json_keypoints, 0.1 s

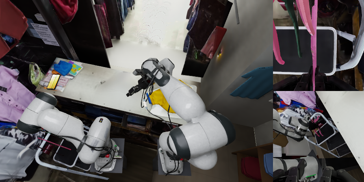R 311 72 291, -27 70 -66, 56 -44 -70, 39. L 155 631 -179, 4 14 -99, 96 -27 0, 8. Camera -171 -3 1184, 50 3 -87, 3 -100 -1
{"right": {"points": [343.6, -12.3, 369.9, 294.8, 85.2, 311.8, 327.9, 59.2, 270.4]}, "left": {"points": [150.5, 614.7, -59.9, 168.4, 627.1, -178.7, 141.7, 634.7, -178.7]}}

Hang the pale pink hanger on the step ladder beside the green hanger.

{"right": {"points": [343.6, -12.6, 369.7, 294.6, 85.1, 311.9, 327.9, 59.0, 270.1]}, "left": {"points": [152.2, 621.7, -63.1, 167.0, 636.1, -181.8, 147.7, 641.4, -181.8]}}
